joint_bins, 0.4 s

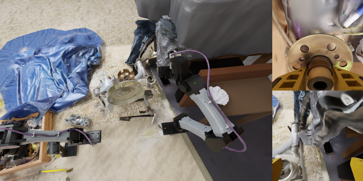R joints 23 53 66 -48 19 13, 272 -254 507, 84 0 -55, 0 -100 1, 93. L joints 95 136 86 -41 1 -3, -30 720 112, 1 -1 -100, 99 13 1, 31. Camera -173 -31 1107, 47 -3 -88, -11 -99 -2

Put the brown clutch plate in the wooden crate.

128 128 128 128 128 128 255 128 138 128 138 128 128 0
